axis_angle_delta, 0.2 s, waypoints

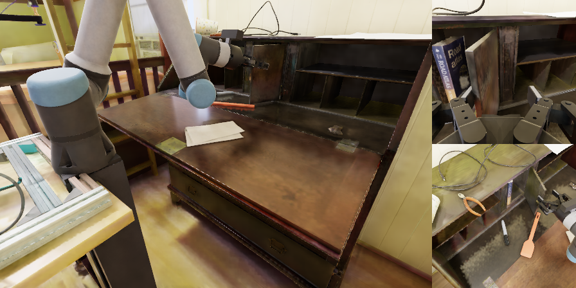R 597 -142 156, 92 -27 -27, -28 -96 0, 70. Camera -102 -600 272, 63 61 -48, 69 -72 -1

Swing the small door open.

position: -0.7 -2.4 0.4; rotation: -0.19 -0.08 0.98 2.6
